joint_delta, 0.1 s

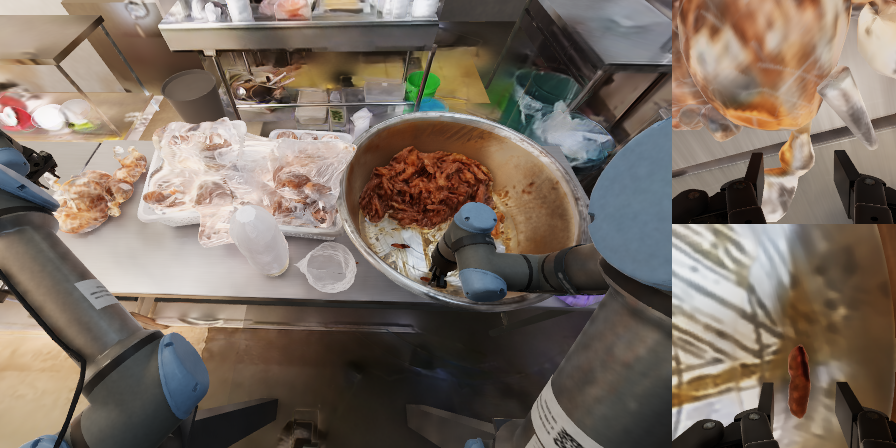R joints 87 -58 133 -161 -90 98, 416 -265 44, -7 1 -100, -98 20 7, 39. L joints -40 -162 -37 -53 93 157, 699 1034 118, 15 26 -95, -95 30 -7, 45. Camera 132 4 825, 51 3 -86, 3 -100 -2

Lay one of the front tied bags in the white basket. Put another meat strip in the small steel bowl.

R498518499484503498501 L501463537500500501501
